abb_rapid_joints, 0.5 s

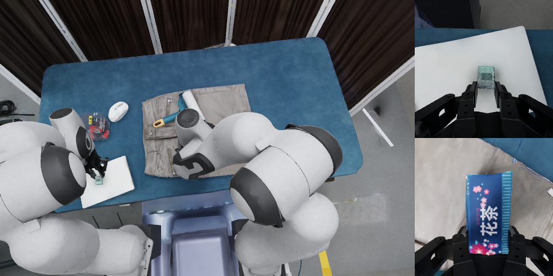R joints 9 12 23 -150 -11 160 149, 353 -7 44, -1 1 -100, -47 88 1, 46. L joints -8 7 28 -154 4 137 147, 271 377 40, -42 -4 -91, -9 100 0, 25. Camera 39 -47 1116, 32 -2 -95, -5 -100 1
T_ROB_R: MoveAbsJ [9.2,11.5,22.8,-150.1,-10.8,159.7,148.6], vmax, fine, tool0;
T_ROB_R: g_MoveTo 45.8;
T_ROB_L: MoveAbsJ [-7.9,7.4,27.9,-154.3,4.1,136.7,147.0], vmax, fine, tool0;
T_ROB_L: g_MoveTo 24.6;

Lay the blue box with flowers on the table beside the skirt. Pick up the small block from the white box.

T_ROB_R: MoveAbsJ [4.6,-8.4,21.8,-158.0,6.5,150.1,115.3], vmax, fine, tool0;
T_ROB_R: g_MoveTo 5.7;
T_ROB_L: MoveAbsJ [-9.0,-7.4,25.8,-153.3,4.7,121.6,133.3], vmax, fine, tool0;
T_ROB_L: g_MoveTo 0.3;
